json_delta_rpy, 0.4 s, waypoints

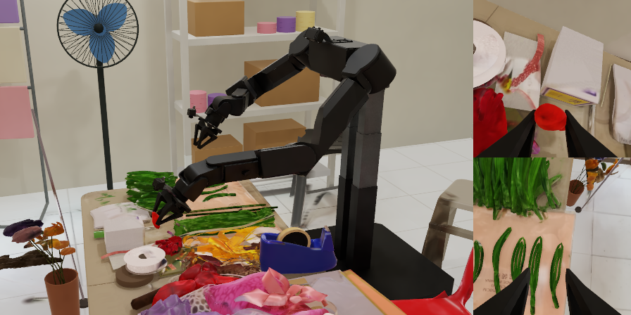R 449 -212 154, 57 4 -82, 7 -100 0, 39. L 699 208 86, 72 -4 -70, 19 -95 25, 32. Camera 985 1688 821, -32 -88 -34, -94 34 0

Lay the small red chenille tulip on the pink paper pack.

{"right": {"position": {"x": -3.7, "y": -2.5, "z": -3.7}, "rotation": {"roll": 0.0, "pitch": 0.4, "yaw": 0.0}}, "left": {"grip": 0.22}}
